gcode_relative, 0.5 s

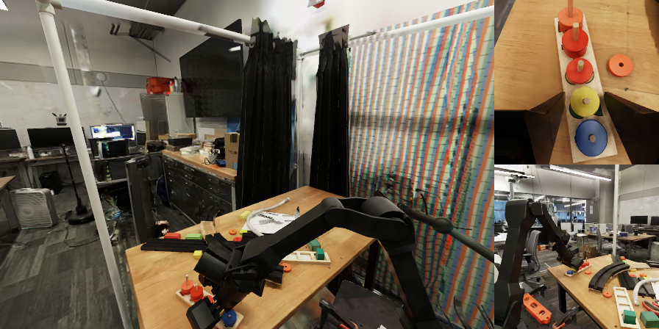R 415 222 30, 56 1 -83, 2 -100 0, 49. Camera 49 460 524, 69 -68 -24, -71 -71 -2

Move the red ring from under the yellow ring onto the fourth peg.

G91 G1 X21.9 Y4.8 Z16.7 A-0.2 B0.2 C0.4 S49.2
